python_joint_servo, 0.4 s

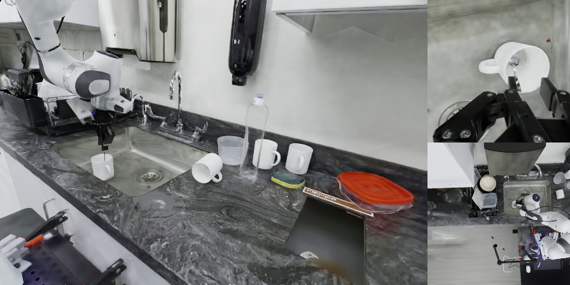R joints 18 13 14 -136 23 156 21, 442 305 158, 0 25 -97, 21 95 25, 30. Camera 7 -455 503, 80 48 -36, 54 -84 8
arm.servo_j([0.318, 0.236, 0.242, -2.382, 0.403, 2.714, 0.373])
arm.gripper.move(0.030)

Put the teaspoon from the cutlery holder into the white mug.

arm.servo_j([0.312, 0.241, 0.250, -2.389, 0.426, 2.735, 0.349])
